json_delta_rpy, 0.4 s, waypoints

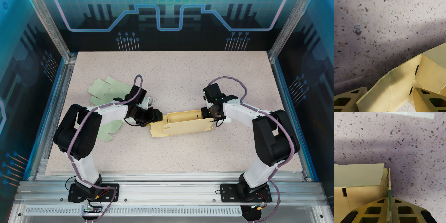R 334 -184 34, 32 5 -95, 15 -99 0, 0. L 311 63 34, 13 -57 -81, 3 -82 58, 47. Camera -167 7 946, 50 0 -86, 0 -100 0

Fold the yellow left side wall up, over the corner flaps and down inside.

{"left": {"position": {"x": 4.8, "y": -11.0, "z": 12.7}, "rotation": {"roll": 0.5, "pitch": -0.4, "yaw": 1.1}}}
